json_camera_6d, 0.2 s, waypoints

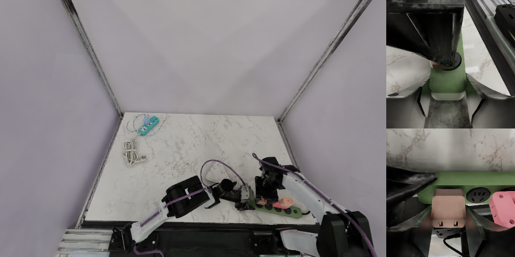R 329 346 775, -2 62 78, 98 16 -10, 42. L 296 372 803, 97 24 -1, -20 76 -62, 46. Camera 876, 3 -62 -79
{"right": {"position": [0.329, 0.346, 0.775], "rotation": [0.189, -0.768, 0.612, 0.982, 0.162, -0.099], "gripper": 0.042}, "left": {"position": [0.296, 0.372, 0.803], "rotation": [0.141, -0.604, -0.784, -0.195, 0.759, -0.621], "gripper": 0.046}}

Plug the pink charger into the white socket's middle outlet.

{"right": {"position": [0.329, 0.334, 0.761], "rotation": [0.189, -0.766, 0.614, 0.982, 0.157, -0.106], "gripper": 0.000}, "left": {"position": [0.291, 0.382, 0.813], "rotation": [0.185, -0.614, -0.767, -0.192, 0.743, -0.641], "gripper": 0.001}}
